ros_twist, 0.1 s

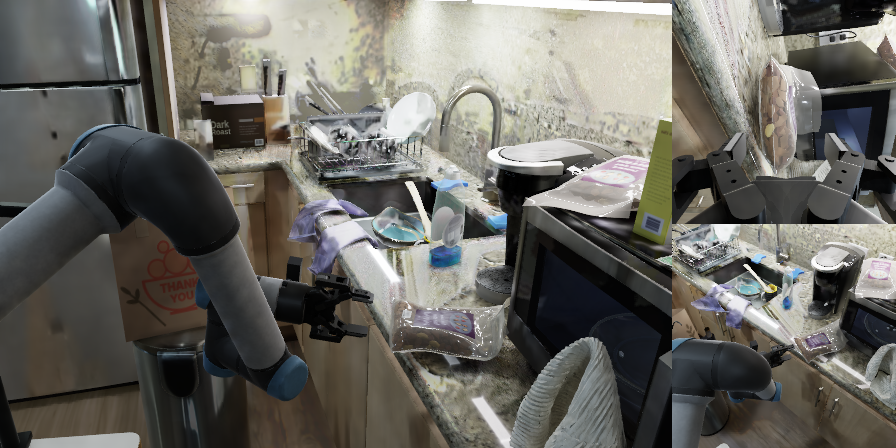R 418 -534 58, -22 -97 -13, -16 -9 98, 70. Camera -424 -395 601, 91 -9 -39, -10 -99 0

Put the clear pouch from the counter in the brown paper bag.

twist: {linear: {x: -0.018, y: -0.087, z: -0.013}, angular: {x: 0.00, y: -0.05, z: 0.01}}
gripper: {position: 0.070}
